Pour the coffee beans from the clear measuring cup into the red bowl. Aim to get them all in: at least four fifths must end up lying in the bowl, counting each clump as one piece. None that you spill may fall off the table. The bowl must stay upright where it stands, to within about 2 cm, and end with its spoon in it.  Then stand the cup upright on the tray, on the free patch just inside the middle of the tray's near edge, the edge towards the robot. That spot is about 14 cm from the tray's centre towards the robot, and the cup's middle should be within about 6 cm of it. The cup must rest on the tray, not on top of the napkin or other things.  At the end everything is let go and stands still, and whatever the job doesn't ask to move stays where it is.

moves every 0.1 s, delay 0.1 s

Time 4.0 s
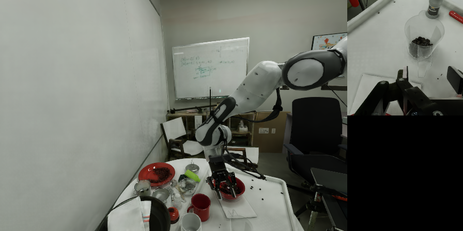C514 R553633380513573433402500481056e602499363

R497507496498503499500
R496505496498503500500
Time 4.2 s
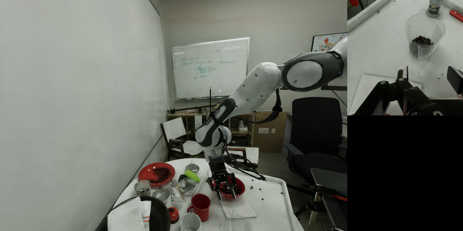C514 R553634379513573433402500481056e602500364

R496503497498503500500
R496501497498503500500
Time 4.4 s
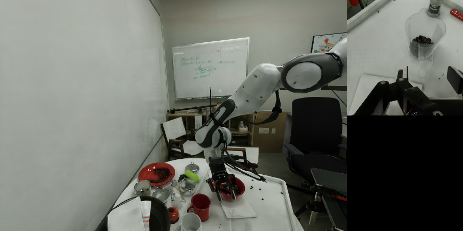C514 R553635379513573433402500481056e602500364

R496500497498503500500
R497499497498503500500
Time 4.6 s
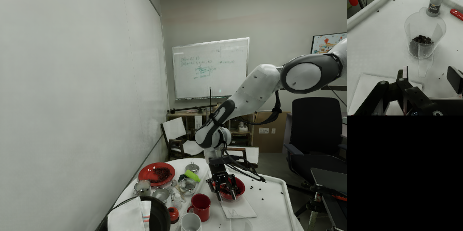C514 R553635379513573433402500481056e602501364

R497499497498503500500
R498499498
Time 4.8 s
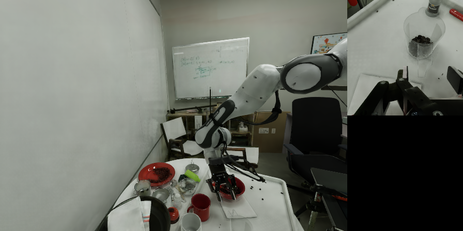C514 R552635379513573432402500481056e602501364

R499499499
hold
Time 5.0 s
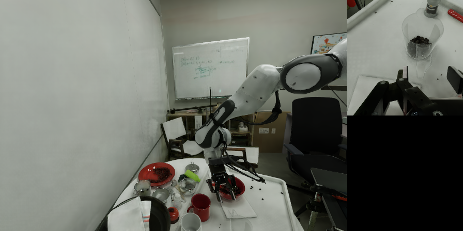C514 R552635379512572432401500483056e602501364

hold
hold
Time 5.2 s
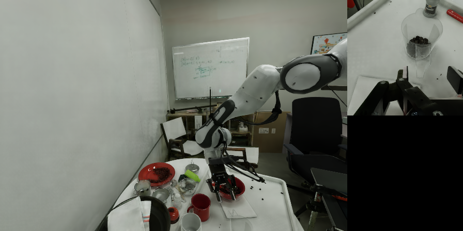C514 R552635379511572431401500484056e602501365

hold
hold
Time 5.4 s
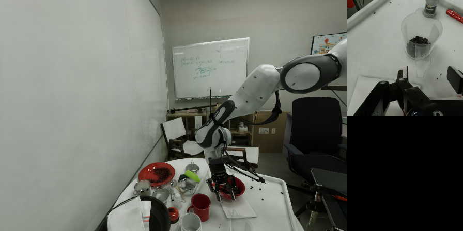C514 R552635379511572431401500484056e602501365

hold
hold
hold
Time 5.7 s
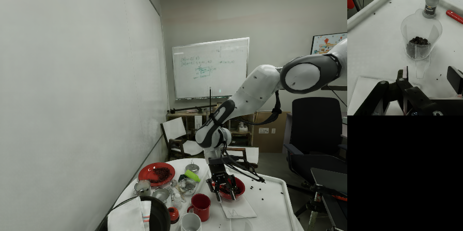C514 R552635379511572431401500484056e602501365

R503508490
R505517481
R508525472
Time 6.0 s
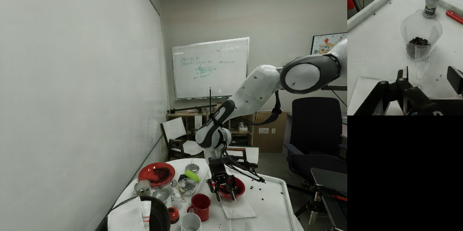C514 R552636377511571430401500484057e602502365

R510531468502501500500
R509525477503500500460
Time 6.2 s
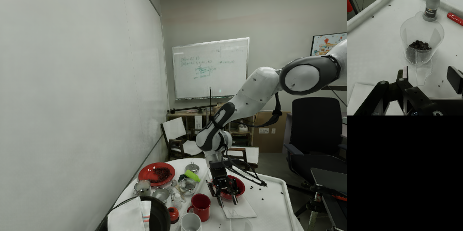C514 R553640372511570429401500485057e601503364

R507515486503499501460
R504506495503499501460
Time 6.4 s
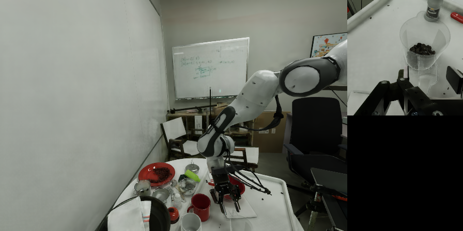C514 R554643369512569429401501485046e601504364

R502501500504499502460
R502501502504499502464
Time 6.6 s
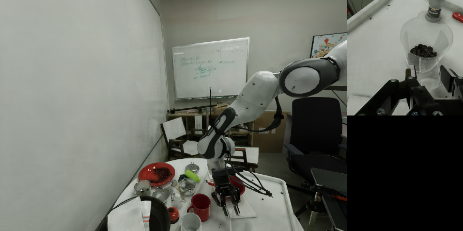C514 R554644369512569429401501485028e600504364

R502501501503499502472
R502500501503499502475
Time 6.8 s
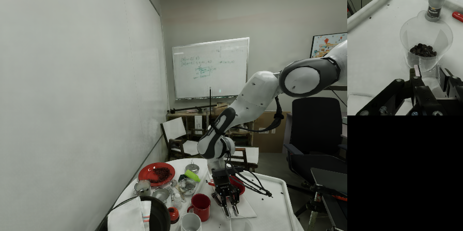C514 R554644369512570429401501485026e600504364

R502500501503499502475
R502500501502499501475
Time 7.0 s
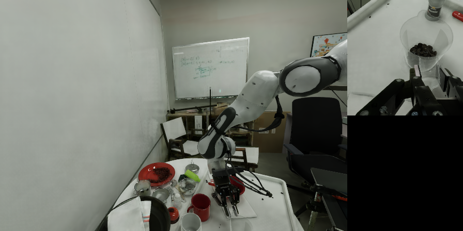C514 R554644369511571430401500485026e601503363

R502500500
R502500500
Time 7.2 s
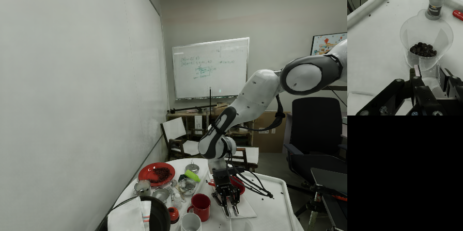C514 R554644369511572431401500484026e600502363

R502500501
R502500501
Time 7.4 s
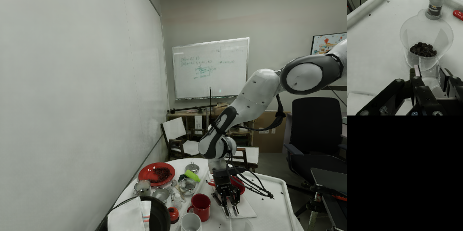C514 R554644369511572431401500484026e600502363

R502493501
R502486501
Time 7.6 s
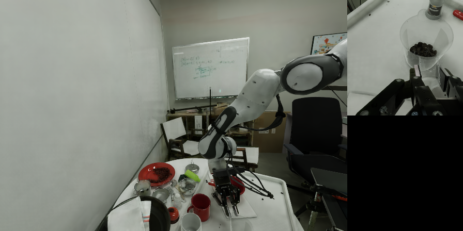C514 R554644369511572431401500484026e600501363

R502470503
R501456505
